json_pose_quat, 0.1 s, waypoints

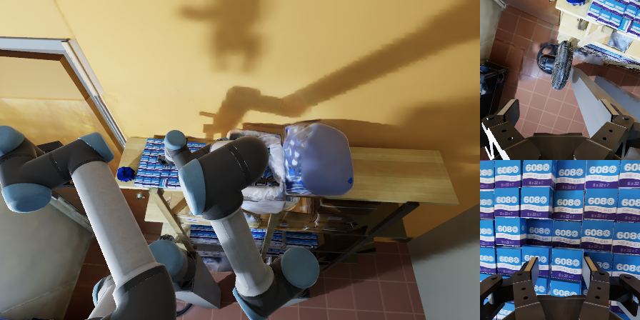R 445 301 32, 13 25 -96, 3 -97 -24, 48. L 163 498 355, 2 0 -100, 33 -95 0, 85. Camera -151 -36 1126, 51 3 -86, 5 -100 0
{"right": {"position": [0.445, 0.301, 0.032], "rotation": [0.123, -0.990, -0.007, -0.067], "gripper": 0.048}, "left": {"position": [0.163, 0.498, 0.355], "rotation": [0.000, 0.986, 0.165, 0.013], "gripper": 0.085}}

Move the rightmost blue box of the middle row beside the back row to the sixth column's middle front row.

{"right": {"position": [0.445, 0.302, 0.051], "rotation": [0.120, -0.990, -0.008, -0.074]}, "left": {"position": [0.163, 0.499, 0.355], "rotation": [0.000, 0.987, 0.159, 0.013]}}
